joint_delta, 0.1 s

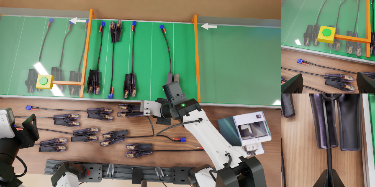R joints 23 91 54 -39 -27 -61, 254 -59 80, 1 50 -87, 100 -5 -1, 6. L joints 53 46 60 -61 30 30, 194 365 282, 75 16 -64, 19 -98 -1, 64. Camera 145 3 858, 25 -1 -97, 3 -100 2

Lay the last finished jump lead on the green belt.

R530402563426536634494 L500500500500500500501
